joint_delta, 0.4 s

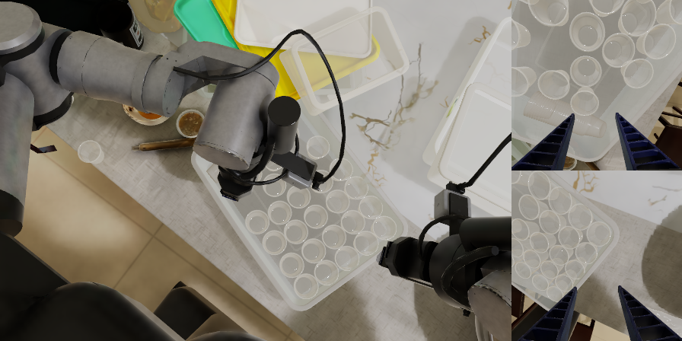R joints -72 -64 64 -115 -88 75 -43, 317 -128 117, 2 23 -97, 34 -92 -21, 55. L joints -55 57 -52 -120 72 91 92, 291 153 76, -3 -9 -100, -96 -29 6, 55. Camera 173 41 821, 18 14 -97, 61 -80 0

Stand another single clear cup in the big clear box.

R500500500500500500500501 L685531710445522534570501
